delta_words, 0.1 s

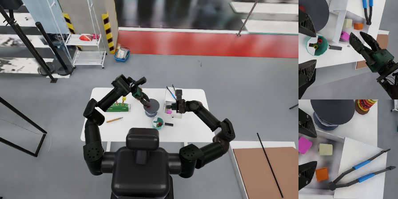R 218 1149 688, -14 86 49, 99 11 9, 52. L 21 1055 662, 66 70 -26, -3 -32 -95, 49. Camera 1339, 2 83 55, 100 -2 0

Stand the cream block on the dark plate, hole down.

R right 0 tipaway 0 open 1 L right 3 up 2 tipnear 6 ccw 6 tipright 4 open 1
